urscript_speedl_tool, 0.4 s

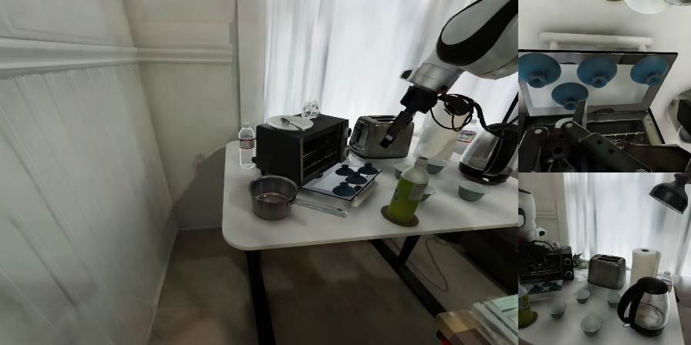R 380 229 594, -31 95 8, -63 -14 -77, 84. Camera 433, 1 48 88, 100 -1 0

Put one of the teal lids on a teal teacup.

speedl(in_tool([-0.049, 0.112, 0.062, 0.30, 0.37, 0.63]), a=5)
rq_move(0)
